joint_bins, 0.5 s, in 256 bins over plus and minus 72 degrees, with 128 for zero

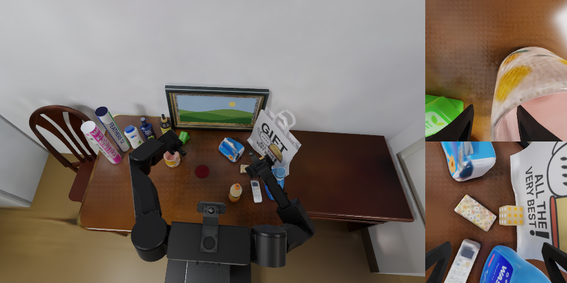R joints -22 36 27 -111 -24 3 81, 447 -238 199, 57 0 -82, 49 -80 34, 99. L joints 73 -23 -101 46 -29 -58 27, 566 251 75, 6 -5 -100, -77 64 -8, 46. Camera -87 -4 1350, 50 2 -87, 6 -100 1

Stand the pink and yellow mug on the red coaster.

128 128 128 128 128 128 128 253 128 127 129 129 129 128 126 0
